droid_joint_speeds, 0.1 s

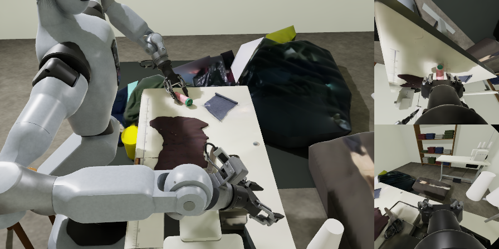R joints -108 8 76 97 72 -35 -27, 537 -457 213, 74 29 -60, 36 -93 -1, 90. L joints 150 -11 -77 -112 132 5 -29, 333 280 15, 45 -62 -64, 81 58 0, 55. Camera 305 -954 894, 3 77 -64, 100 -4 0

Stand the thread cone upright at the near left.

[0.00, 0.00, 0.00, 0.00, 0.00, 0.00, 0.00, 0.00, 0.01, 0.05, 0.05, 0.04, -0.01, 0.05, 0.04, 0.40]
